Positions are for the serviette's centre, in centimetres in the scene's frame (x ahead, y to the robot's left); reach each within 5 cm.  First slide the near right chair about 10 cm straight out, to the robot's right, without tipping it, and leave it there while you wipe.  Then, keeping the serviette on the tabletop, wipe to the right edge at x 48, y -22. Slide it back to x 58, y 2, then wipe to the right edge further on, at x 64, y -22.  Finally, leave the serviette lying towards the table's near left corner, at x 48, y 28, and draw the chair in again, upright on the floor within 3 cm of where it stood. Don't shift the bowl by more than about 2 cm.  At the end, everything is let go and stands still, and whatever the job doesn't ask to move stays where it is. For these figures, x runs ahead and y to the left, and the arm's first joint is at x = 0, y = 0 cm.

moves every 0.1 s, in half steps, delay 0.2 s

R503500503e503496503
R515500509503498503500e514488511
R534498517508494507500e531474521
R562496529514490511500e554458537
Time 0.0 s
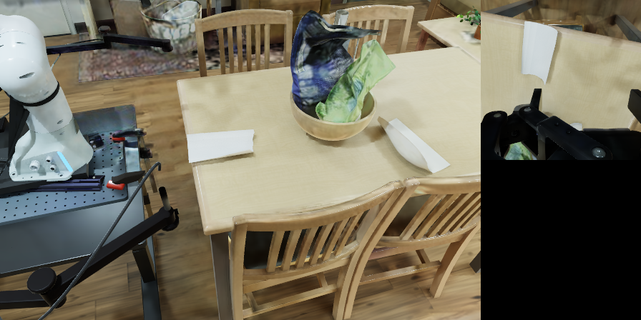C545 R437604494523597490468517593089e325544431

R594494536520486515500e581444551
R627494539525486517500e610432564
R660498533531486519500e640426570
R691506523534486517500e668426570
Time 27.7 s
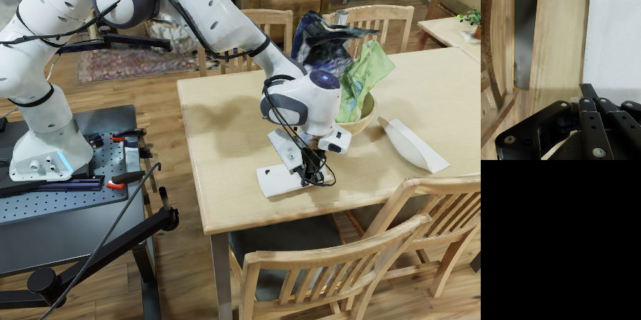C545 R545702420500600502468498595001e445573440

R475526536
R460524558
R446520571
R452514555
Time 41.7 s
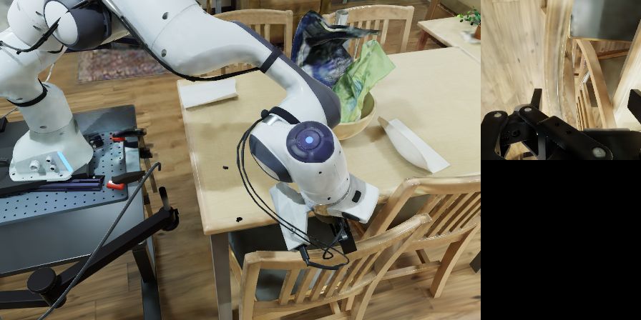C545 R553674364534592519480487597088e438572414

R527492507508494494500
R524492513508492494500
R522492519508492494500
R521492521508492494500
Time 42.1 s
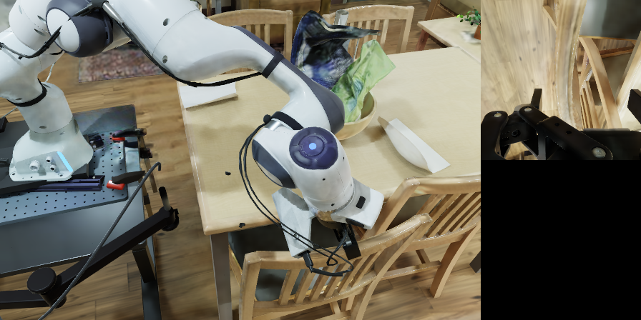C545 R554675362535592519480487597088e438574413

R520490524509492496500
R519490522507492497500
R515492518505494496500
R511496510503496497500
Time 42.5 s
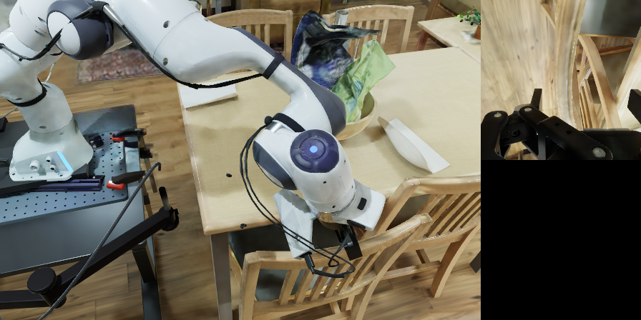C545 R555674363535591522478485597088e439575412

R505500506
R502502504
hold
hold
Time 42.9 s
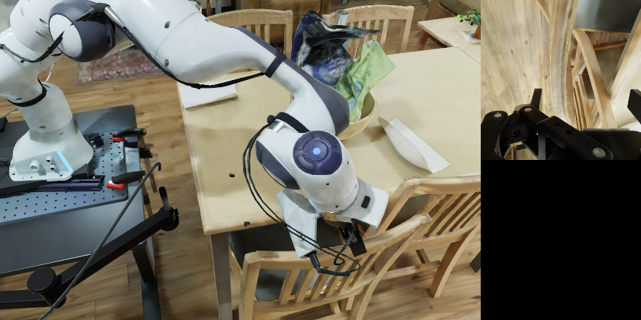C545 R557674365536590524476484596088e439576412

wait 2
R506518493
R513538485
R518560481498500501495
R520572477498500501495
R520580477500500500485
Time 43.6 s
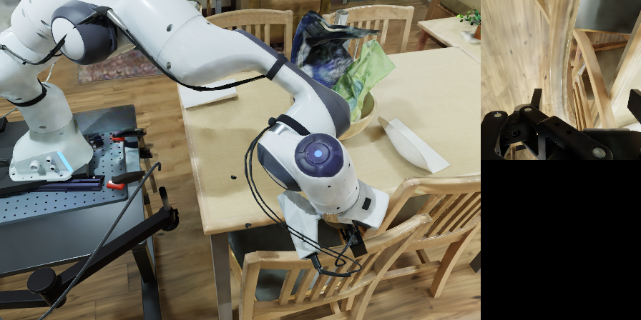C545 R558678365536590524476484596085e441580411

R520578477499502498489
R518566481499502498484
R515552484500502496493
R514534487500502496491
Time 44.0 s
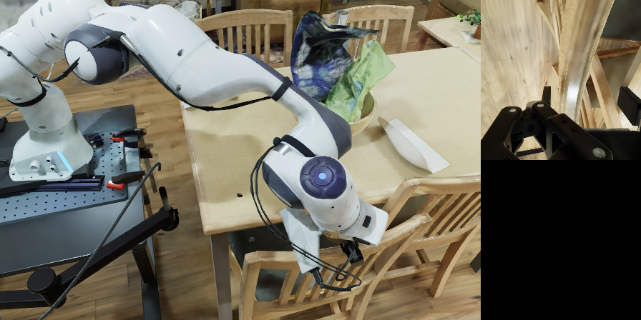C545 R559689363534591524476484596071e443587410

R514522487
R511510486498502495460
R512506488498502495460
R510504489498502496460
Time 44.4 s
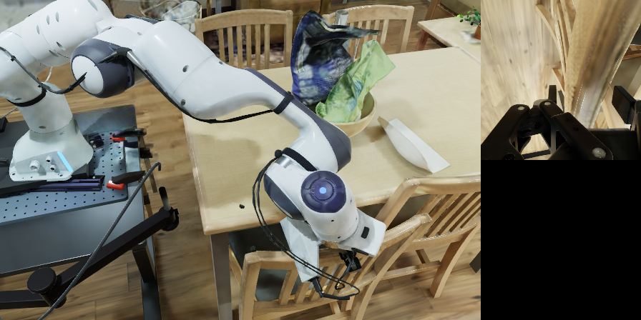C545 R559694363534591525476483595059e444592409

R510502489498502496460
R508502490498502496460
R506502495500502496470
R504502500501502497475
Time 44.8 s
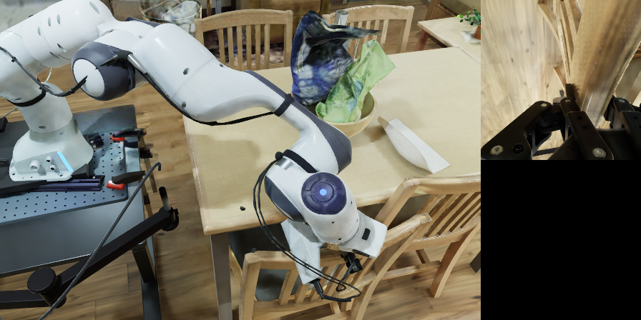C545 R560694362535591524476484596025e444593409

R504502500501502497475
R504502500501502497475
R504502500
R504502500
R504502500
R504502500
R502500505
R500500513501498497490
R495500528
R489498544501496497490
R484498556501494497490
R481500568501494497490
R479502575502494499490
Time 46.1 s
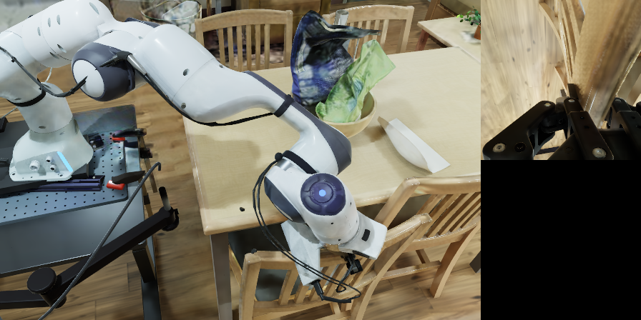C545 R560694362536591523475485596025e444593409

R478504582505494502490
R477508590506494504490
R476508597507494506490
R478510600507494506490
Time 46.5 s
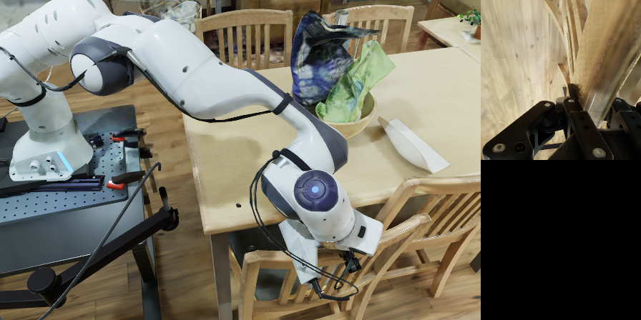C545 R559694362537590521475488596025e443590410

R477514605507494506490
R474510611506494504490
R470510617508494503490
R469514629508494503490e493430543
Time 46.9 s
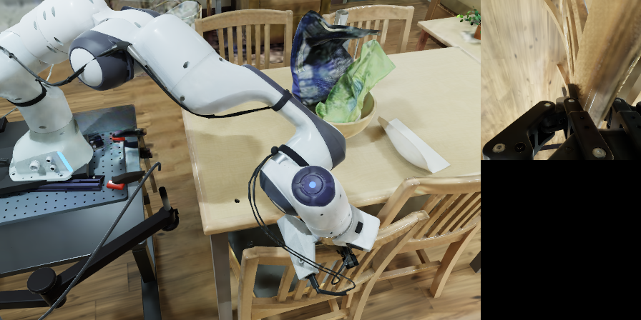C545 R559694364537590521475488596025e443588411

R464514642506494504490e491422548
R464512637507494506490
R463512640510494507490
R457506638510494507490e488428545
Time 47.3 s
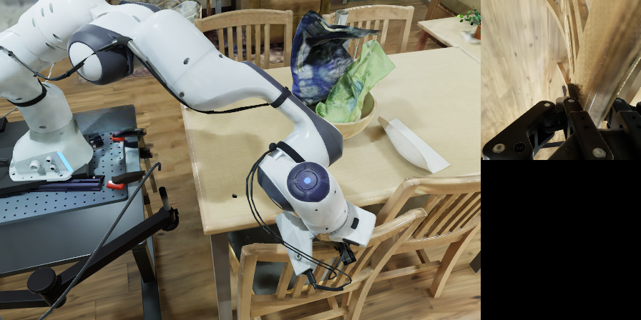C545 R558694368538590521475489596025e443585412

R457506636508494507490
R455504642508492507490
R460506639508492507490e488432545
R460510639508494507490e489434544
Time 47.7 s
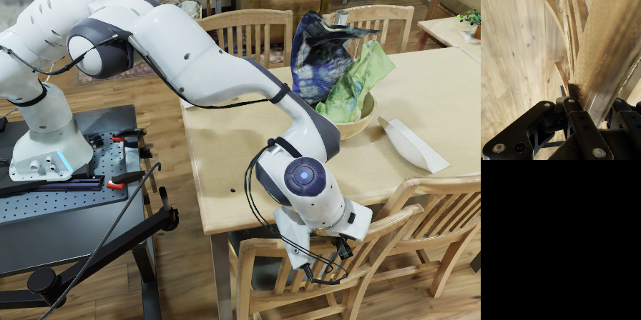C545 R558694369539590521475488596025e443583414

R456508645508492507490
R455508643508492507490
R454502640507492506490e483430545
R453502638507492506490e483430545
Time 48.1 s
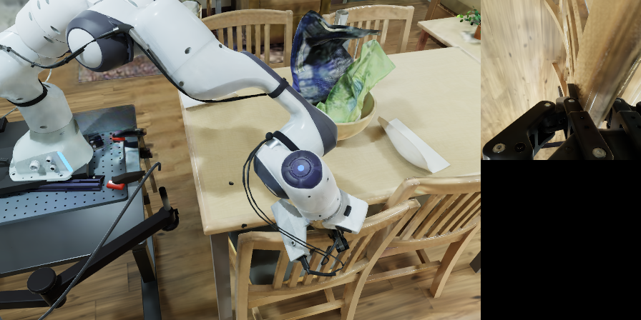C545 R557694374538590521475488596025e443580416

R452502645508492507490
R456506639508492507490
R461508626507492506490
R465510615507492506490
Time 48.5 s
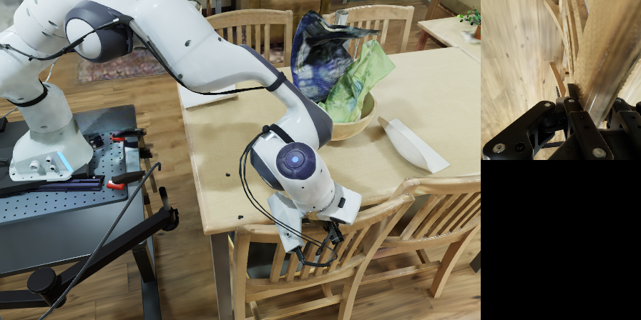C545 R554694382538590521475488596025e442577418

R462506605507494506490e486456528
R460508610507494506490
R461506608507494506490
R464508609507494506490
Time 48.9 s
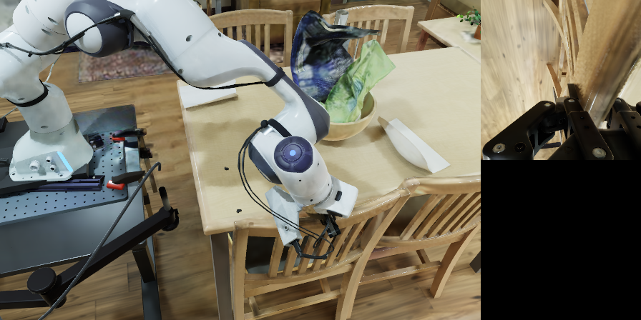C545 R553694384538590521475488596025e442575419

R465506606507492506490
R466506599507492506490
R468508594507492506490
R468508589507494506490
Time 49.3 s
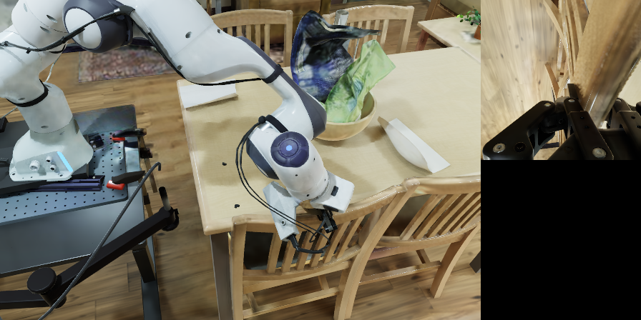C545 R553695387538590521475488596025e441574420

R466508586507494506490
R500500500500500500490
hold
R502500499
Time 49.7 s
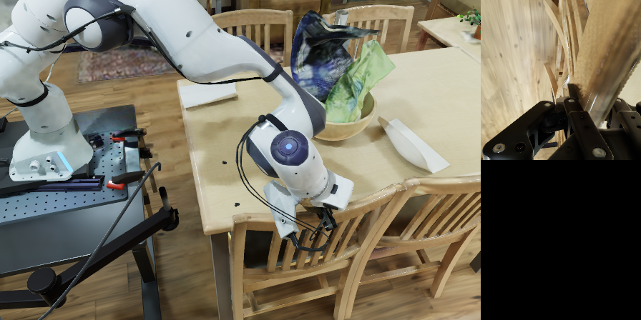C545 R553695388538590521475488596025e441573420

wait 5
R502496499500500500540
R502492499500500500540
R496448500500500500540
R487406501500500500540
R471364509501500502540
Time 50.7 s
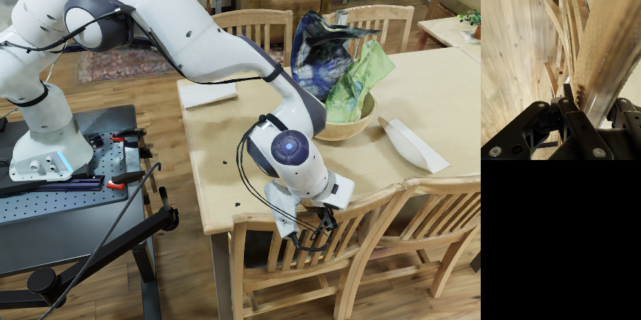C545 R554694388539590521475488596042e440572421

R453334517500500504537
R445372519499502507528
R443420519499502507519
R448470515497502508510
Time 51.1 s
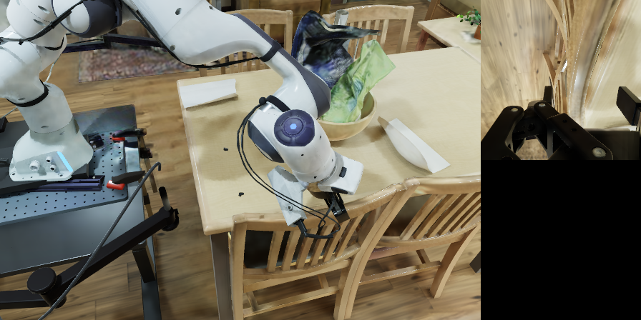C545 R555672388541588523473488596083e436564422

R452500511497502508500
R459508506497502508500
R466504502497502508500
R472498502496502506500
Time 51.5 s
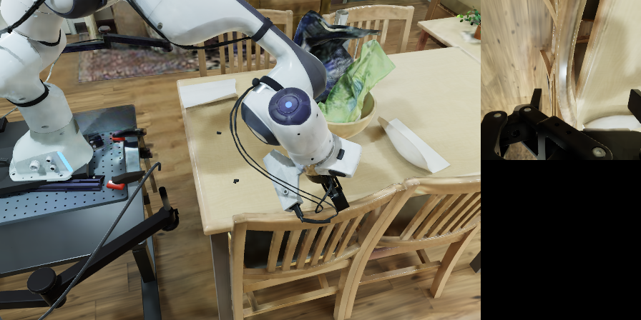C545 R552671389540589523474487596089e433559424

R481494502
R488496503
R496498502
hold
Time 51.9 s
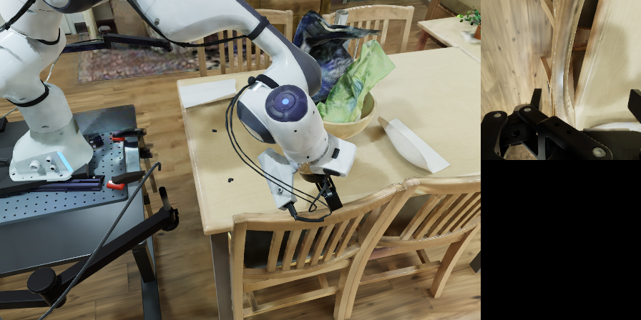C545 R549670390538590522474487596089e432558424

R505504496
R506504495
R506504495
R505504498
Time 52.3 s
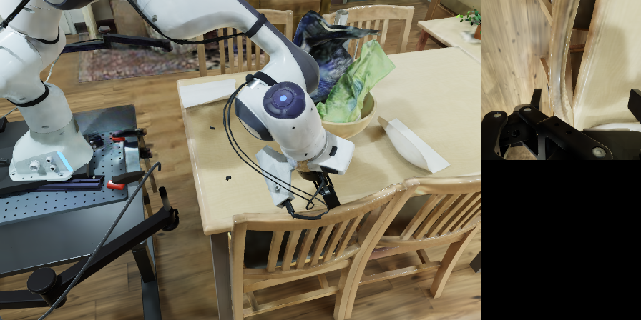C545 R548670390538590522475487596089e431557425

R505504498
R505504498
R504504498
R504504498
R504504500
R504504500
R506502499
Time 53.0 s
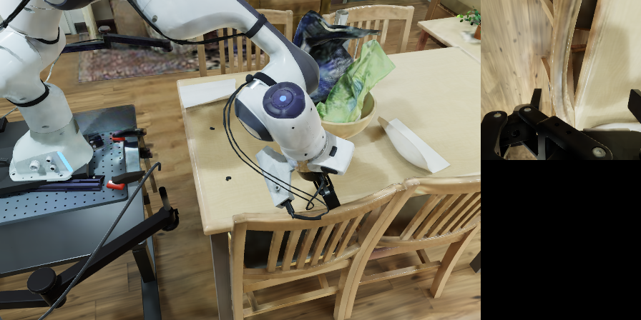C545 R548670390538590521475488596089e431557425

R506500499
R506498499
R506498499
R504498500
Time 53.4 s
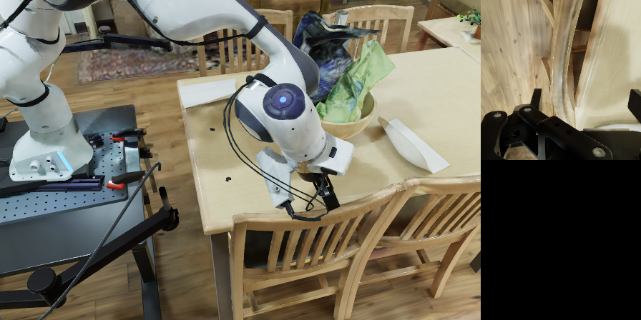C545 R548671389538590521475488596089e432557425

hold
hold
hold
hold
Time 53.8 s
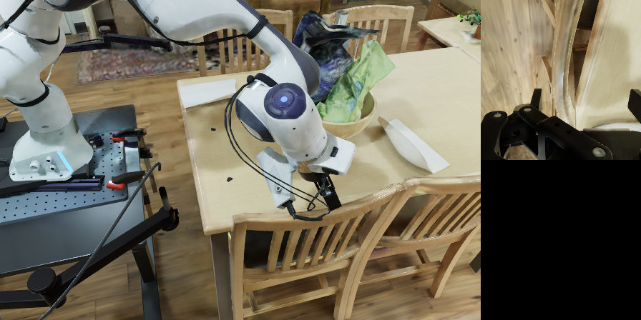C545 R549670389538590521475488596089e432557425

hold
hold
hold
hold
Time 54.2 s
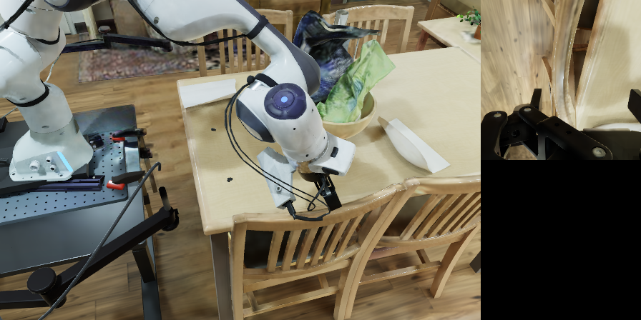C545 R549671389538590521475488596089e432558425

hold
hold
hold
hold
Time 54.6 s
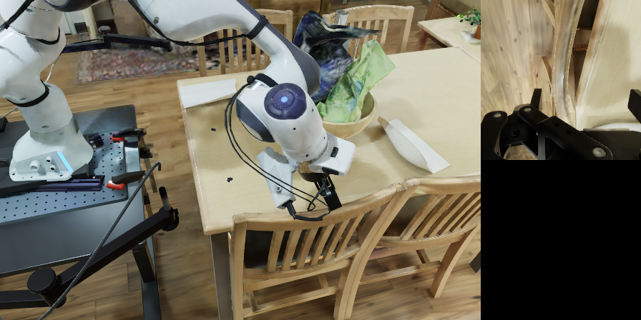C545 R549671389538590521475488596089e432558425

hold
hold
hold
hold
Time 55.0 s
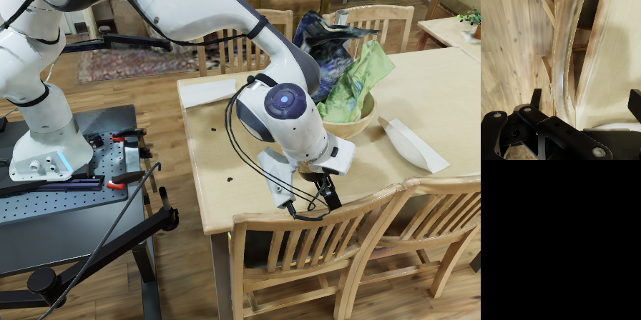C545 R549671389538590521475488596089e432558425

done
